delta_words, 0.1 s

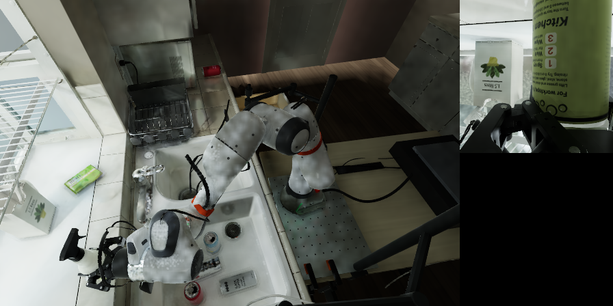R -405 708 161, -95 29 8, -9 1 -100, 61. Camera 900, 0 78 62, 100 0 0

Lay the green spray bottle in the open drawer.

R right 2 up 22 tipright 1 close 40
